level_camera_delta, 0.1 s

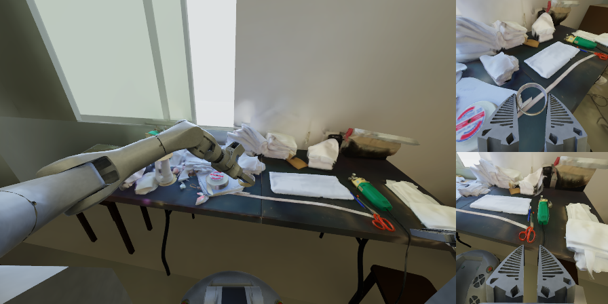R 671 508 383, -5 70 71, 100 0 7, 37. L 86 478 643, 51 75 43, 65 -1 -76, 81. Base. Camera 592, 0 46 89, 100 0 0

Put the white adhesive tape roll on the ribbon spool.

R500500500500500500499 L487500507500498500496 B500500500
